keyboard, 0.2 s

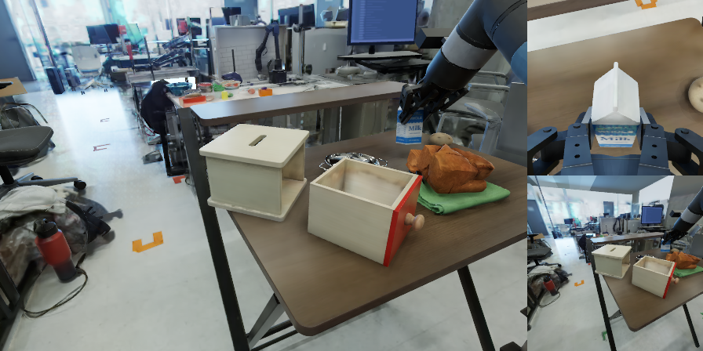R 327 184 628, -12 84 53, 98 3 17, 35. Camera 286, -1 45 89, 100 3 0

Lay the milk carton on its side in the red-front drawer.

> a10 r25 s15 k5 l1 x35
